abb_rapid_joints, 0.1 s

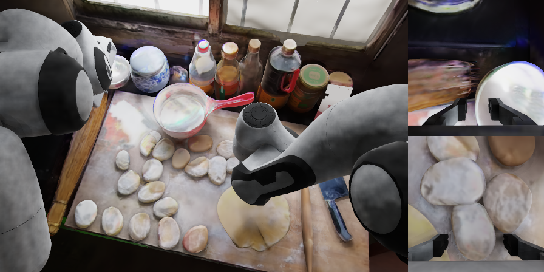R joints 8 36 17 -129 -32 161 5, 451 -20 14, 0 0 -100, 100 3 0, 78. L joints 11 42 5 -110 -18 160 -15, 622 449 42, 18 -1 -98, 98 0 18, 29. Camera 85 23 889, 44 9 -89, 20 -98 0
T_ROB_R: MoveAbsJ [7.8,35.6,17.3,-129.1,-31.9,160.7,5.5], vmax, fine, tool0;
T_ROB_R: g_MoveTo 77.8;
T_ROB_L: MoveAbsJ [11.1,41.8,4.6,-109.8,-17.8,160.5,-14.6], vmax, fine, tool0;
T_ROB_L: g_MoveTo 29.4;

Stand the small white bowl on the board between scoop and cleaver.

T_ROB_R: g_MoveTo 63.7;
T_ROB_L: g_MoveTo 0.0;
